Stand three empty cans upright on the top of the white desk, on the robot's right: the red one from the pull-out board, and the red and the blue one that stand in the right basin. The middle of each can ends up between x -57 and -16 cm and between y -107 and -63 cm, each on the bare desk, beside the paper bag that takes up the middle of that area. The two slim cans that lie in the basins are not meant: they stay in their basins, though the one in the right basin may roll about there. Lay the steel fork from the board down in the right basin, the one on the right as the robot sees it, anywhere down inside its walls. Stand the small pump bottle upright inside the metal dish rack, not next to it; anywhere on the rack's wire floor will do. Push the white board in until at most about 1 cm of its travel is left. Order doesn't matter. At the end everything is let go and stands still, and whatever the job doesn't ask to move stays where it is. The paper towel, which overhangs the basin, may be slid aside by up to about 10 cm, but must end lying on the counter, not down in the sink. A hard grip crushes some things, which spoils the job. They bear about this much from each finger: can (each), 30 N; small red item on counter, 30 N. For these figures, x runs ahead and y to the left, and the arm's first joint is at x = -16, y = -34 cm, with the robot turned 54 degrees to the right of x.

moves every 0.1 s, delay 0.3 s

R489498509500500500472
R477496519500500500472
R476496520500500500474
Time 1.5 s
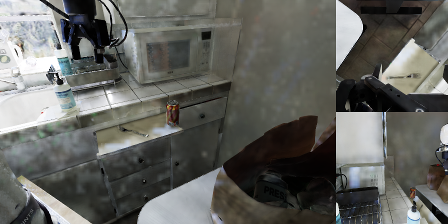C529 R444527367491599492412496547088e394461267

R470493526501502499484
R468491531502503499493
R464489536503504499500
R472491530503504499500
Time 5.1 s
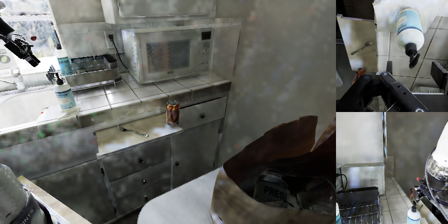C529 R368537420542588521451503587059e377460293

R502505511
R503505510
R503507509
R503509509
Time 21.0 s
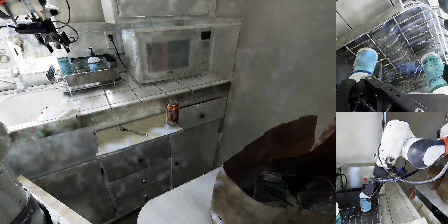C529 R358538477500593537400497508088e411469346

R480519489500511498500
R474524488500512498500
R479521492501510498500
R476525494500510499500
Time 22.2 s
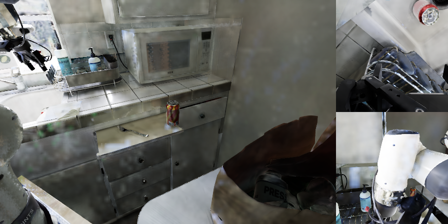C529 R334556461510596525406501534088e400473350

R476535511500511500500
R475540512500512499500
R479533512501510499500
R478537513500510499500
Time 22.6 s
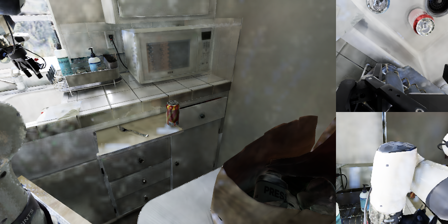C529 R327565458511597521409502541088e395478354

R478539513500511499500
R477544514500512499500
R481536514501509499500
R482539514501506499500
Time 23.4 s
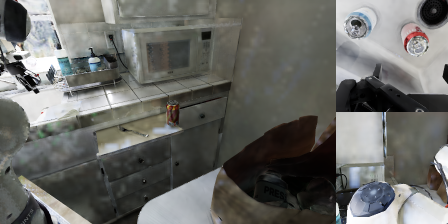C529 R317585459513598513416504554088e386493363

R491532516505502499500
R492531517505502500500
R492530517506502500500
R492525515506502500500
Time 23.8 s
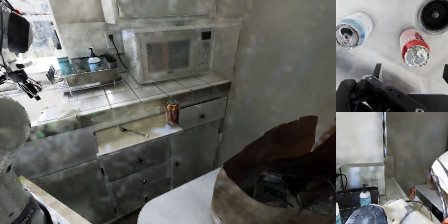C529 R315595459515598511417507555088e382499366

R493522515506502500500
R493518514506502500500
R494517514506501500500
R495517513505501500500
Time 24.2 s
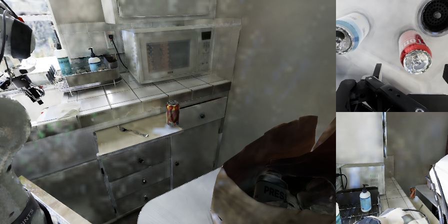C529 R315601460515598511417507555088e381503367

R495517513505501500500
R495518513505501500500
R494516513506501500500
R494513512506501500500
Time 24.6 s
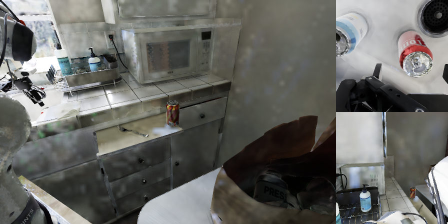C529 R315605461515598511417506555088e381505368

R494510512506501499500
R494508511505501499500
R494508511505501499500
R494508510505501499500
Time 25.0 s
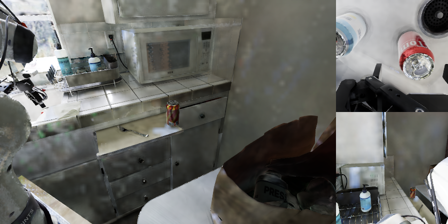C529 R315607461515598511417506555088e381506368

R495508509504501500500
R496506506503501500500
R498503504
R500500502
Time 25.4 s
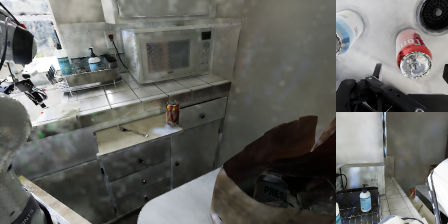C529 R314608463515598513417505556088e380507368

hold
R501498500
hold
hold
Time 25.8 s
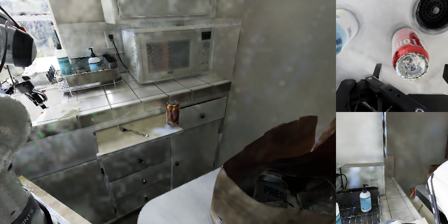C529 R313609464516598515418504557088e379509368

R501500498
R501500498
R501500498
R501500498
R501500498
R502508500
R503516502
R504527504
R503536506
R502538508
R501536509
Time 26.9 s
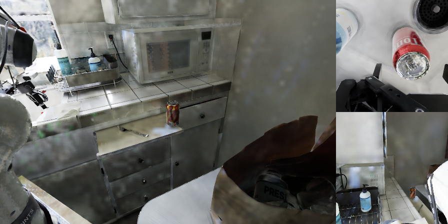C529 R314611465516598515418504557088e379510369

R499528510
R498521509
R497512508
R496506507
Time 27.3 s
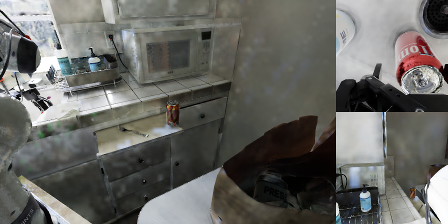C529 R316621465516598514418505557088e378515370

R496503507
R497502506
R497502506
R498502505
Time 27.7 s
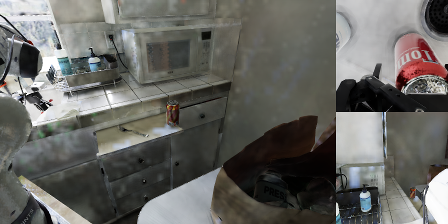C529 R316625466516598514418505557088e378518371

R497502505501498500475
R497502505501498500475
R497502504501498500477
R498502503500499500487
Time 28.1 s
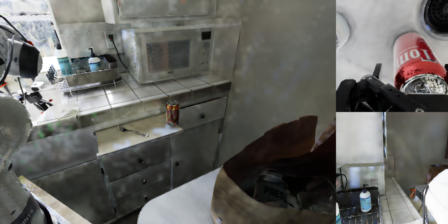C529 R316625466516598515418504557087e378519371

R499501502
hold
hold
R501500499
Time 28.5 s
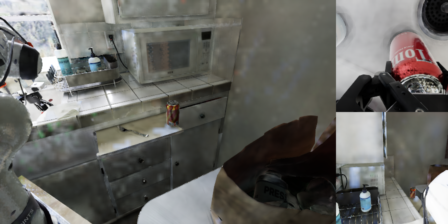C529 R315626467515598516418504556062e377520371

R501500498
R501499498
R501499498
R501499498
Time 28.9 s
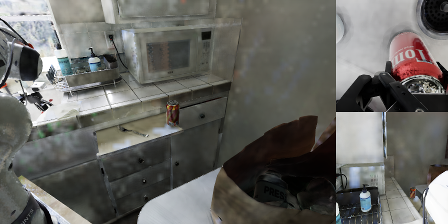C529 R315626468515598516417504556062e377520371

R499488496
R498477494
R497461490499501500500
R498447485499503500500
R499433478498505500500
R501425471498507500500
R507422466498508500500
R513423462498509500500
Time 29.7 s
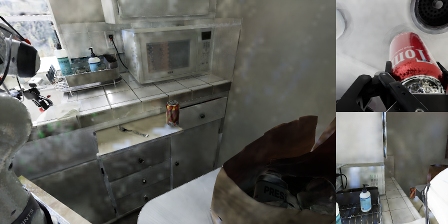C529 R313618469515597517418502557062e377516370

R525427459498509500500
R535431457497509500500
R546437456497509500500
R553441455498510500500
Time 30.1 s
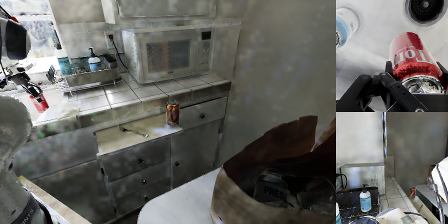C529 R312595464515597517421502561062e379502365

R556448454498509500500
R557453453498509499500
R543469460499507499500
R528484467499505499500
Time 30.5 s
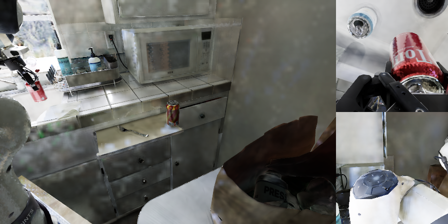C529 R321576458515598515425501566062e386486358

R515496473499503499500
R507502479
R504503483
R504501486
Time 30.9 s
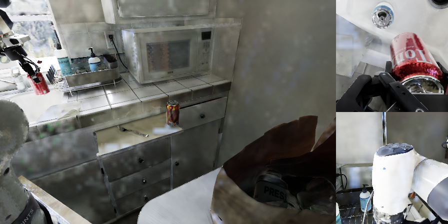C529 R332565452516598514429502570062e392475350

R504500489
R503500492
R502501495
R500502498
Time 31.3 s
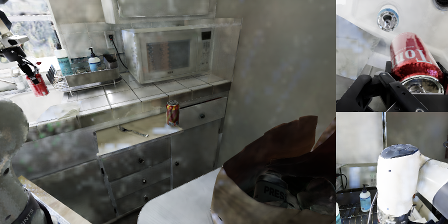C529 R333566449517598513430503571062e393473349

R499502500
R499501501
R499501502
R499500502
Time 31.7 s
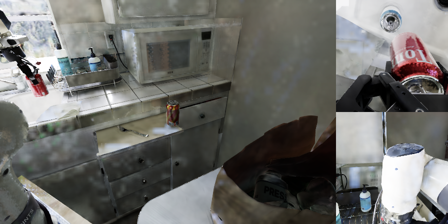C529 R334566447517598513430503572062e394472347

R499500502
R499500502
R499500502
R499500502
R499500502
R513491496500501500500
R526481489500503501500
R539477484500504500500
R547476478500504500500
R547478475
R547484473500502499500
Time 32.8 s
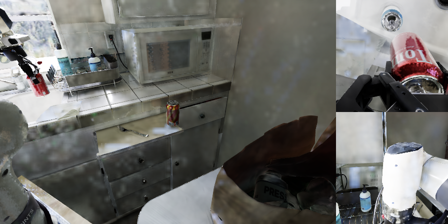C529 R337564447516598512432502574062e396470345

R548488472500502499500
R547491473500502499500
R549493474501502499500
R550494475501502499500
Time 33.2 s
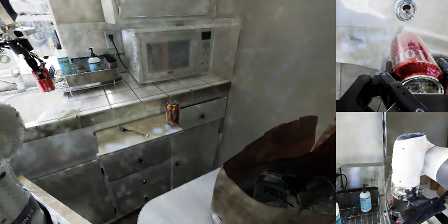C529 R350558443516598511436502577062e400464337

R549495475501502499500
R549496475501502499500
R549497475501502499500
R548498476501502499500
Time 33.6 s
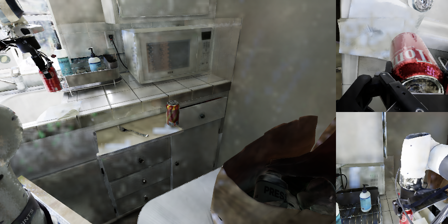C529 R363556437516598510440502580062e403459327

R548499477501502500500
R548500477501502500500
R547500478501502500500
R547501477501502500500
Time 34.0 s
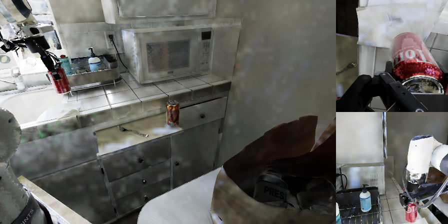C529 R377556432517598509444502583062e405456318

R546502477501502500500
R545502478501502500500
R545503478501502500500
R545504479501502500500
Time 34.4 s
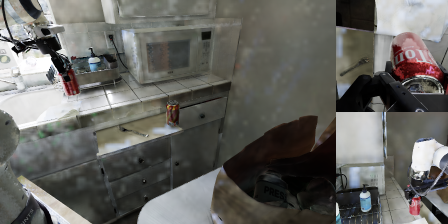C529 R391557426517598508448502585062e405454311

R544504480
R544505480501501500500
R544505479501502500500
R542505480
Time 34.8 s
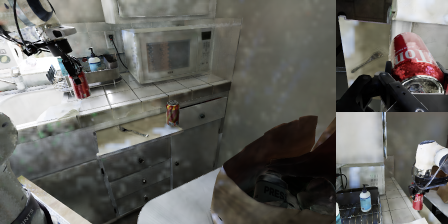C529 R404558421517598507452502588062e406454305

R542505480501502500500
R543505479501502500500
R542505480
R543506479501501500500
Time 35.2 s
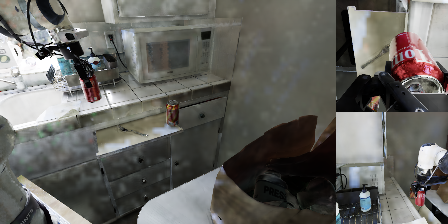C529 R418561416518598507456502590062e407453301

R543506479501501500500
R542506480500501500500
R542507479500501500500
R543507479500501499500
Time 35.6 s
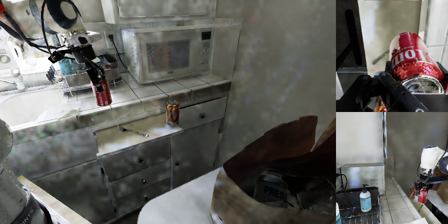C529 R431563411517598506460501592062e407453298

R542507479501501499500
R543508479501501498500
R543508478500501498500
R542508477500501498500
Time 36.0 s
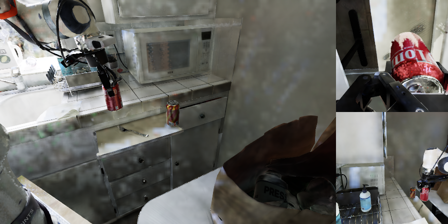C529 R443566405516599505465501594062e408453296

R543508477
R543509476500500498500
R544510475499501498500
R531507482
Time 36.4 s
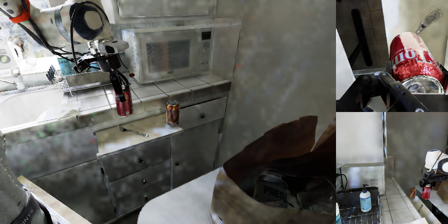C529 R456569399515599505470500595062e409453295

R531509482499499498500
R532511481499499498500
R538514477499500498500
R534513480
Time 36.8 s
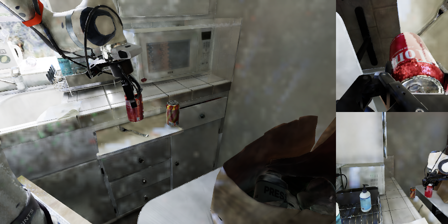C529 R467572393515599505474499597062e410453295

R534515479499500498500
R534516478498500498500
R537518474498500498500
R531515479
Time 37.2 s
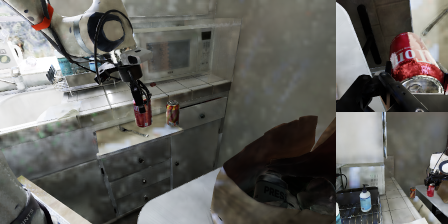C529 R476575387516599505477499597062e412453295

R531517476498499499500
R531518474498499499500
R533521470498500498500
R528518475
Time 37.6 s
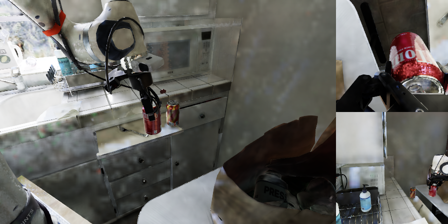C529 R485579380516599504481499598062e414453297

R527519474498498498500
R527521473498496499500
R530523469498496499500
R526520474498496499500
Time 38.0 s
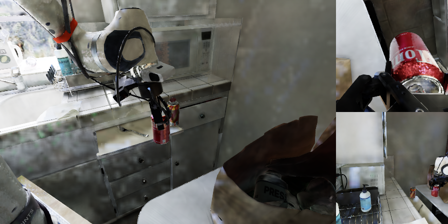C529 R493583372516599504485499599062e417453298

R525522473498496499500
R524525472498496499500
R525528469498496499500
R521524474498496499500
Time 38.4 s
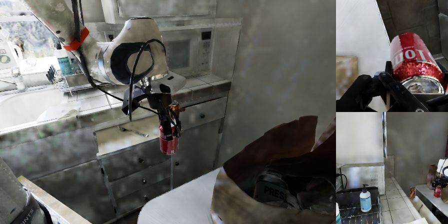C529 R500589364516599504485498599062e420454300

R519528474498496499500
R517531474498496499500
R517535471498496500500
R513528478498497500500
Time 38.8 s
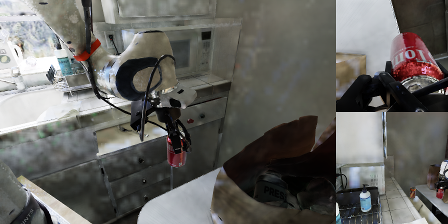C529 R506595355517599504485499599062e425455304

R511531478499497500500
R509535479499496500500
R507539476499496500500
R505534480498496500500
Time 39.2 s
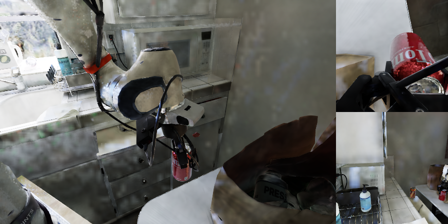C529 R510603347517599503485499599062e431456308

R504532485498496500500
R504529490498496500500
R504526493499496500500
R504519496499497500500
